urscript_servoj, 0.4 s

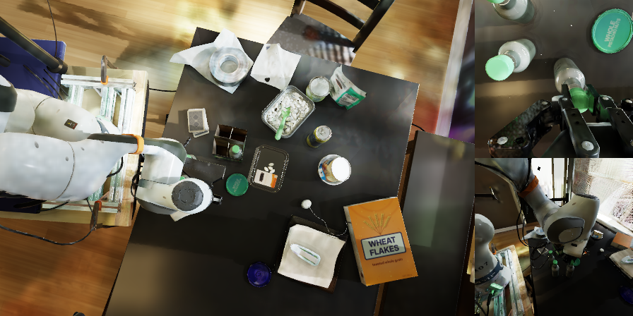R joints 76 -12 -103 -150 -22 150 92, 397 -170 161, 0 1 -100, 99 -15 0, 25. Camera 511 -173 1207, -1 13 -99, 100 8 0
servoj([1.3282, -0.2010, -1.7975, -2.6095, -0.3829, 2.6161, 1.6081])
rq_move(183)

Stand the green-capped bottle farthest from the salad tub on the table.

servoj([1.4348, -0.2069, -1.9037, -2.6062, -0.4221, 2.6461, 1.6448])
rq_move(255)
